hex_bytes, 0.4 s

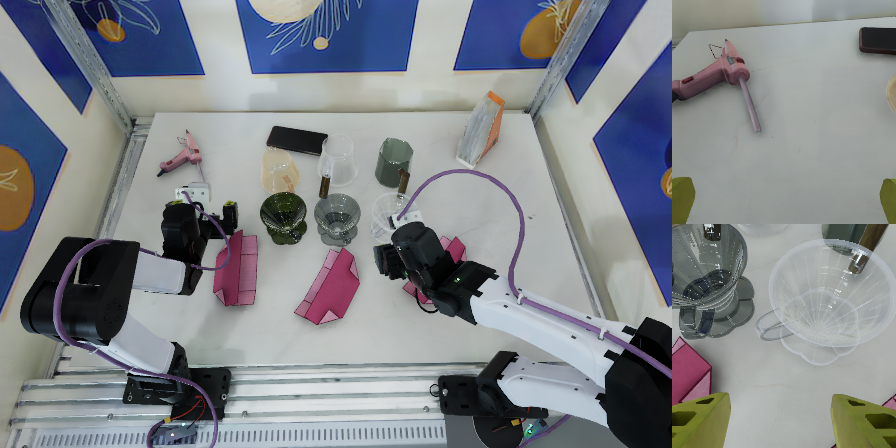R 118 734 389, -23 66 72, 96 3 28, 51. L -304 773 520, -5 38 93, 100 8 2, 93. Camera 851, -1 86 52, 100 1 0

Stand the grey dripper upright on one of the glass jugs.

7DA5F086E824765792740800800800800800800000
